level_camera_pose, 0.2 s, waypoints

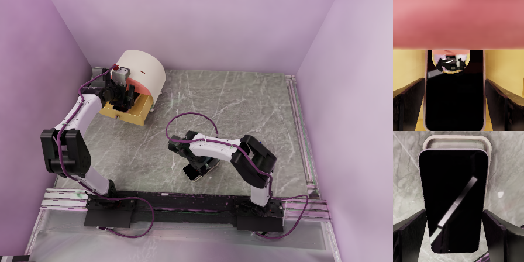R 23 933 331, 33 92 23, 62 -3 -78, 72. L -318 824 593, 19 75 63, 95 1 -30, 75. Camera 974, 1 88 47, 100 -1 0
R506733333533592523562497422072 L420706398519575563595501470075

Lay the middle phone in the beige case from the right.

R506733332532592523561499421057 L421706399522570568596499470057
